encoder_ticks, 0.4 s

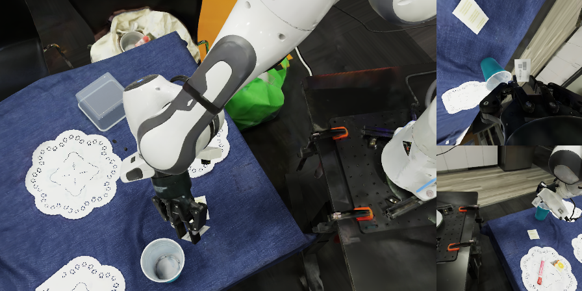R joints -31 34 29 -118 31 132 -78, 545 102 184, -12 64 -76, -70 49 52, 37. Camera 515 322 1090, -6 -42 -91, -99 15 0
1698,2438,2376,710,2405,3551,1159,37

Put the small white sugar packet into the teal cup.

1633,2575,2452,860,2367,3436,773,0
